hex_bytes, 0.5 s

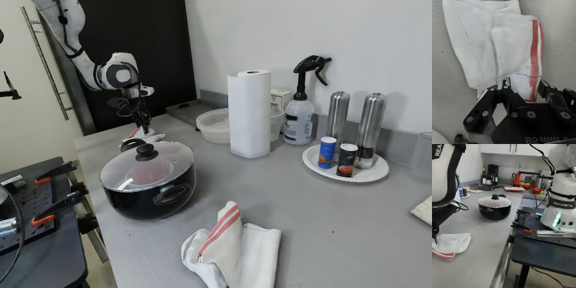R -378 355 943, 1 100 0, -72 0 69, 52. Camera 387, -4 43 90, 100 9 0

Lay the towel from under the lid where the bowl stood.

7EE8098097EF7E580AF1D
